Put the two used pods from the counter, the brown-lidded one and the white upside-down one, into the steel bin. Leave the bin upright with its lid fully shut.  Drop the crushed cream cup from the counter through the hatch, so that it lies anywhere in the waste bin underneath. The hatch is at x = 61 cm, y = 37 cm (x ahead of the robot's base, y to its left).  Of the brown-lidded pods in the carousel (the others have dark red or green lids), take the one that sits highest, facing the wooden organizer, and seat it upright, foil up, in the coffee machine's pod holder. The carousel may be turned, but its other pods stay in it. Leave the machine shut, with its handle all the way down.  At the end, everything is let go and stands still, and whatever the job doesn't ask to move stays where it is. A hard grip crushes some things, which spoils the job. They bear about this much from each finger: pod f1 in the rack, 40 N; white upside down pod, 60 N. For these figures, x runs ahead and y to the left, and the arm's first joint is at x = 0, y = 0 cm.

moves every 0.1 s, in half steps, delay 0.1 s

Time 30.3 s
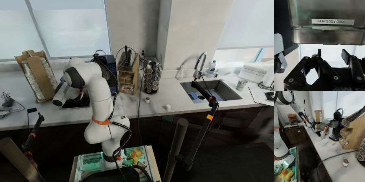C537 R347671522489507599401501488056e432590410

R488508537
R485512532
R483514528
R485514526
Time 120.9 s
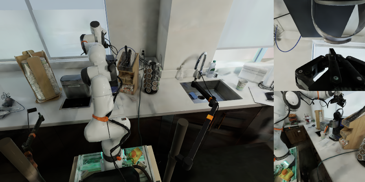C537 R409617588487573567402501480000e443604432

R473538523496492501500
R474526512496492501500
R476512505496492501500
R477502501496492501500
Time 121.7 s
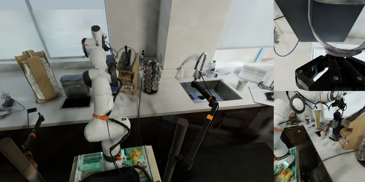C537 R408625593487574566402501480000e442610437

R493482437498492501500
R495480422498492501500
R500484404498492501500
R503486388498492501500
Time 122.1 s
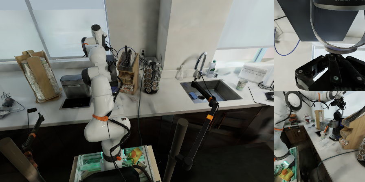C537 R409622589486573567402500480000e443603432

R509494372500492500500
R513504358502492499500
R516518349508490500500
R519530342513490500500
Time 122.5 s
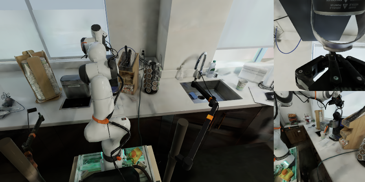C537 R411618578485570570402499479000e447592419

R520548339517490501500
R519562337520490502500
R519572344520492502500
R521576351522492504500
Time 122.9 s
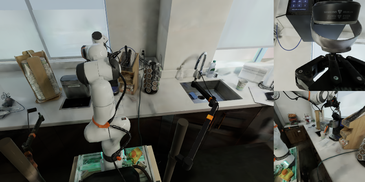C537 R414620563482561577403499477000e452582402

R520576366524494503500
R519574379524494503500
R517570397520494502500
R517564411515496502500
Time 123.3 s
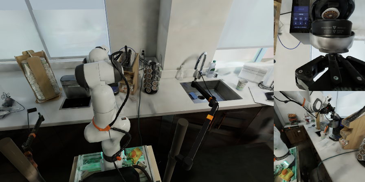C537 R416631548479550584403500476000e456579390

R517556426511498503500
R519552438509498501500
R516548449
R513542460
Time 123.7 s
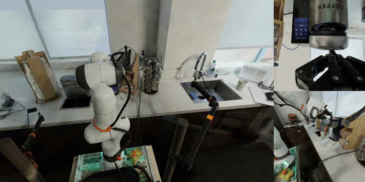C537 R417640539477544587403499475000e458578387

R510538470
R506534479
R504532484
R503532489
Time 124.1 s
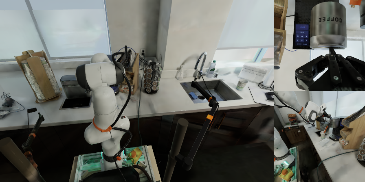C537 R419645535477543587403500474000e458578387

R501532491
R503530495
R501528498
R502522499
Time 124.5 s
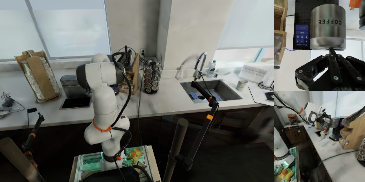C537 R419646534476542588403501474000e458578388

R502522499
R502522499
R502522499
R502522499
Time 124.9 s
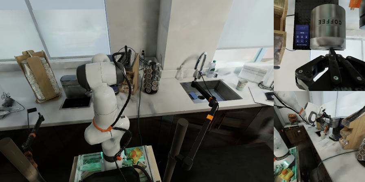C537 R419646534476542588404500474000e458578388

R502522499
R502522499
R502522499
R502522499
R502522499
R502522499
R502522499
R503502495
R503482491
R508458472489500497540
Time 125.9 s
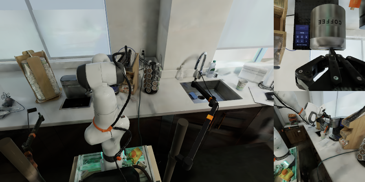C537 R419646534476541588404500474000e459578387

R513434452482500495540
R519414425472500492540
R525396404467498489540
R526400406471498488540
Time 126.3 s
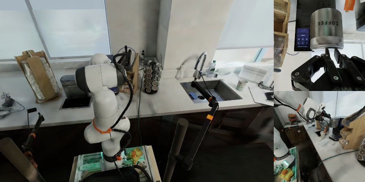C537 R420643530478551583403498475024e460577379

R523412418478498488540
R516440443487498491540
R507462467494498495535
R502478485497498497526
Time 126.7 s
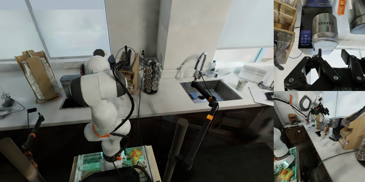C537 R423633519479561576403499475059e462578362

R500484492499498496517
R500484494499498498509
R500482494
R500482494
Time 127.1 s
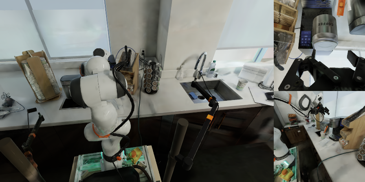C537 R423633519480562576403499475081e462578361

R501480496
R501484496
R501490498
hold
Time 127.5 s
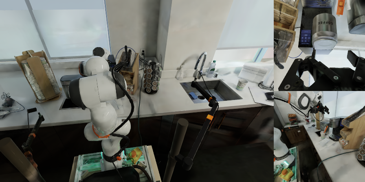C537 R423631518479562576403500474081e462578359

hold
R499504502
R499504502
R499504502
R499504502
R499504502
R499504502
R499504502
hold
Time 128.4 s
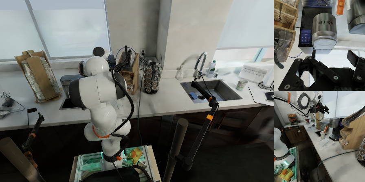C537 R423630518479562576404500474081e462578359

hold
hold
hold
hold
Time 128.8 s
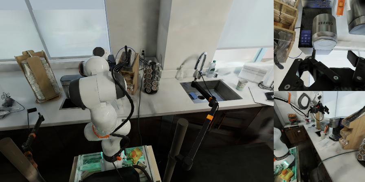C537 R423631518479562575404500474081e462578359

hold
hold
hold
hold
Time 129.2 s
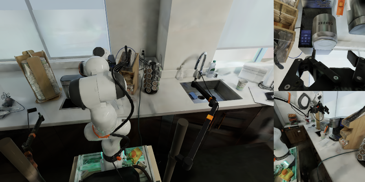C537 R423631518479562575404500474081e462578359

hold
hold
hold
hold
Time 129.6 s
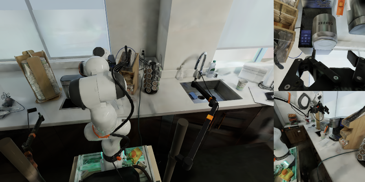C537 R423631518479562575404500474081e462578359

hold
hold
hold
hold
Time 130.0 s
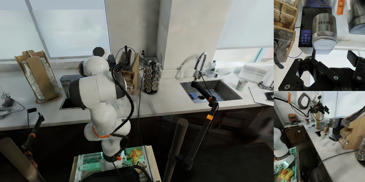C537 R423631518479562576404500474081e462578359

done
